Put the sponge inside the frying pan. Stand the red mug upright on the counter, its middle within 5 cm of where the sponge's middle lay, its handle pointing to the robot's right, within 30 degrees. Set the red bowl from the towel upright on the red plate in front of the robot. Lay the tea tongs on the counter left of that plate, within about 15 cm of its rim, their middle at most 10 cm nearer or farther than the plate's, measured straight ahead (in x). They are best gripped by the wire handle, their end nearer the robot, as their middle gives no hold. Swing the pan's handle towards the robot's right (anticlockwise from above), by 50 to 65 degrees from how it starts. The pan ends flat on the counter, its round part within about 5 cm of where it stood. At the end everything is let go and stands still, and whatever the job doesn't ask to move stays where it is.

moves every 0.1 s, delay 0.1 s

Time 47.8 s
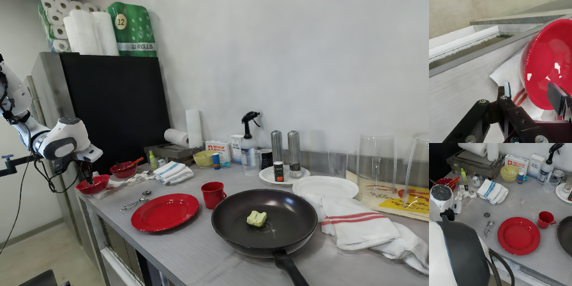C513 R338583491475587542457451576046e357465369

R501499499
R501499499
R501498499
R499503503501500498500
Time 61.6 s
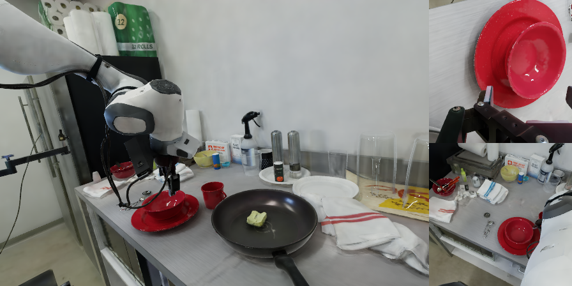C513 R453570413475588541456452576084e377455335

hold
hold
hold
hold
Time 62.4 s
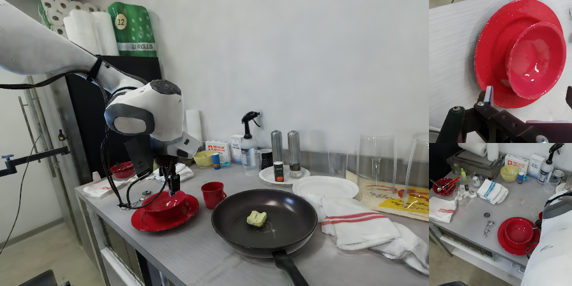C513 R453570413475588541456452576084e377455335

hold
hold
hold
hold
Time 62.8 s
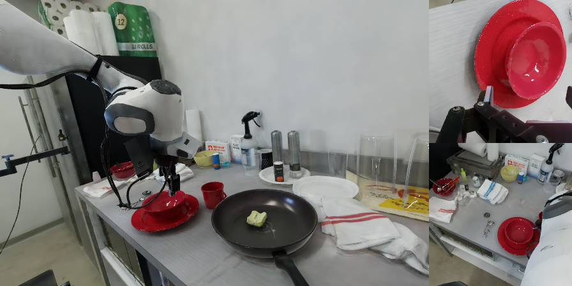C513 R453570413475588541456452576084e377455335

done
